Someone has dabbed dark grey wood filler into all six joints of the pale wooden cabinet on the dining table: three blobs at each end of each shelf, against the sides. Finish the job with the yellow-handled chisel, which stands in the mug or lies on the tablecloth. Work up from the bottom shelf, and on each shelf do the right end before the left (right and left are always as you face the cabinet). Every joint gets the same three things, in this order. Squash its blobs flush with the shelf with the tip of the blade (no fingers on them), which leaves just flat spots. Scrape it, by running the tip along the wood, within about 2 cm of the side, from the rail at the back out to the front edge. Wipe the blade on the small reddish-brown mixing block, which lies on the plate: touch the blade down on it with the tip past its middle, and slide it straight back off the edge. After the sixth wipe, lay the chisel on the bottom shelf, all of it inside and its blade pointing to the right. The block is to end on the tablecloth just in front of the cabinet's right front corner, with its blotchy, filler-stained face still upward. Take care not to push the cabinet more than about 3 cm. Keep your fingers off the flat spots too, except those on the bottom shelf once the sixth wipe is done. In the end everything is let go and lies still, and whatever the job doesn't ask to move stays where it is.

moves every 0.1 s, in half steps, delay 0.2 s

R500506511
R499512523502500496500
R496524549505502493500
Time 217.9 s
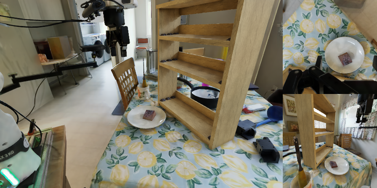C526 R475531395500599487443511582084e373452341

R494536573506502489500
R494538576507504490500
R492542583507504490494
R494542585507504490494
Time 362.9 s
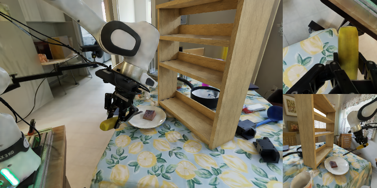C526 R468580353457587476421477557032e400455346

R505500506
R503500503
hold
hold
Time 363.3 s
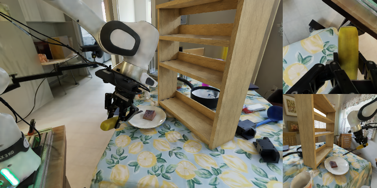C526 R469580353458588476420477556032e399455346

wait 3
R501502504501506501490
R502504509500510500490
R506508521503522497490
R509512533504534496490
R512518543507546496490
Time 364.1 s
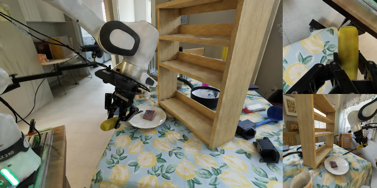C526 R469580353459588477420477556032e399455346

R515522546507552496490
R516526547507556496490
R518528549504558496490
R519530550504558496490
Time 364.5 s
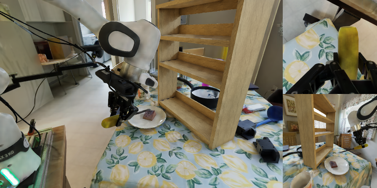C526 R470581359459590488432478570032e399455346

R521528549504558496490
R522528550506558497490
R523528549506560497490
R525528551504560496490
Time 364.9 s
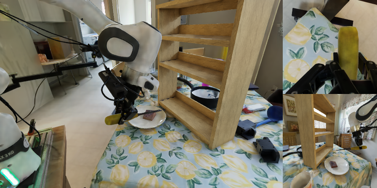C526 R472584365460592500450478584032e400456346

R526528549504560496490
R528528551504558496490
R527528554504558496490
R529528558504558496490
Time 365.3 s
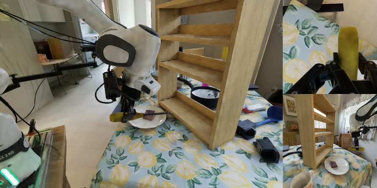C526 R476587372466593514474477594032e401456346

R530528562504558496490
R533528565503556494490
R535530565503556494490
R538530565504556496490
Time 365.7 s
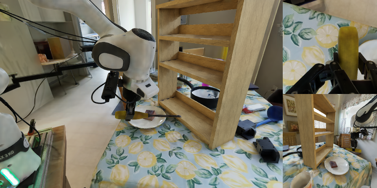C526 R481590379478594526502474597032e401456346

R541530565504558496490
R545532567506558497490
R548532567507558496490
R552532569507556496490
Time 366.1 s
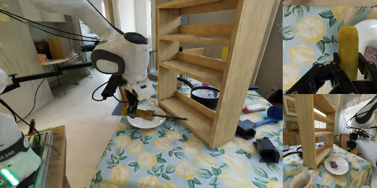C526 R486592387489594531523472593032e402456348

R556534570507556496490
R562534573507556496490
R569534578510556496490
R577534581512554495490
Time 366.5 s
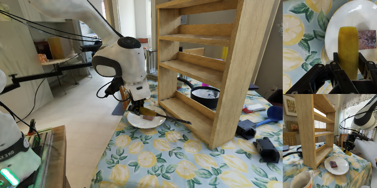C526 R494594396505593536548467581032e405458352

R584536580513552493490
R569534564510540496490
R572536564510536496490
R579536566512536495490
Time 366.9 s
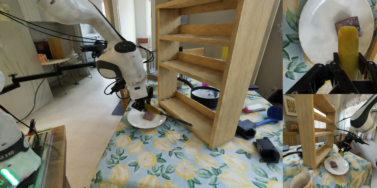C526 R503596405519591537564460566032e411461357

R581534564513534493490
R586536567514530492490
R591540569514528492490
R592540565514524492490
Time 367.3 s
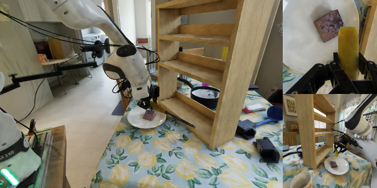C526 R512598412529588537572454553032e417465361

R598542562515520489490
R604542560516518488490
R598540554515516489490
R598542551513514491490
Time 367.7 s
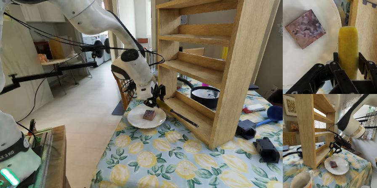C526 R522600419538584538574447543032e425472365

R590540548512512492490
R580538546510510493490
R561534537509508498490
R552532533507508499490
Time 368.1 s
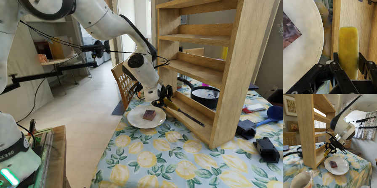C526 R532603424544581539572442538032e433479366

R545530529506508500490
R541528527506506500490
R537528526506506500490
R533528524504506502490
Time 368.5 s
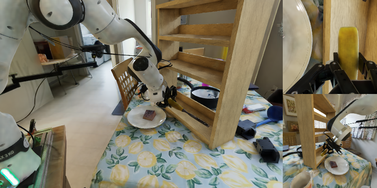C526 R539605427547579540571440535032e438485368

R532528523504506502490
R530528521504506502490
R530528521504506502490
R528526518503506503490
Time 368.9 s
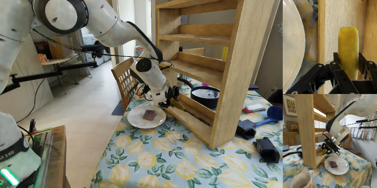C526 R542606429547578540571439535032e439487369

R522524515504506504490
R515522516504506504490
R511522517507504505490
R509520516507504505490
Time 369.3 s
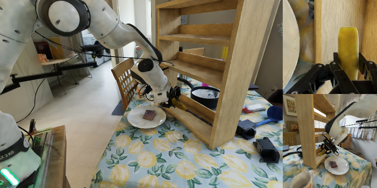C526 R545607430548578539571439535032e440489371

R512520513507504505490
R509520513506502503490
R508516509
R505508506
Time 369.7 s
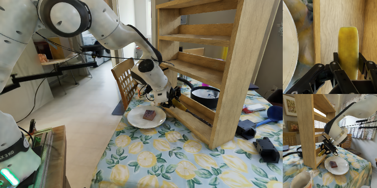C526 R545608431548578539572439533032e440490372

R501502504
R500496503
R497494500
R497494500
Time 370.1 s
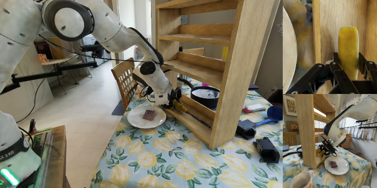C526 R547610432547578540573439532032e441493372

R494496500
R494496500
R494496500
R494496497
R496496496
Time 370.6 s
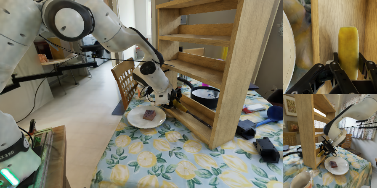C526 R547610432548578540573439532032e441493372

R496496496
R494498497
R494498497
R493498498
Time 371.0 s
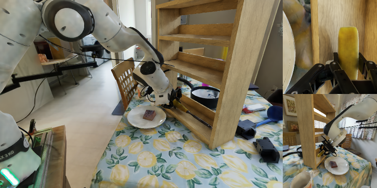C526 R547610432548578541573439532032e442493372

R494498497
R496498498
R497498497
hold
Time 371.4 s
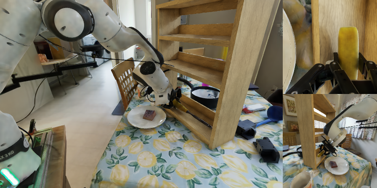C526 R547610432547578541572439532032e442492372

hold
hold
hold
hold
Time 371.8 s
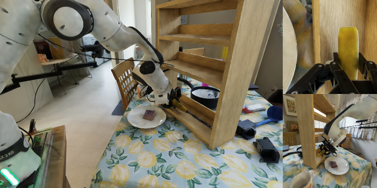C526 R546610432547578541572439533032e441492372

R501496499500502500515
R501492499500502500515
R501492499500502500515
R500496500500502500508
R490492493
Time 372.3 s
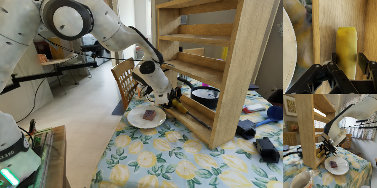C526 R546609432547578541572439533039e441492372

R482488487
R467468473
R456450461
R434450455496492498500
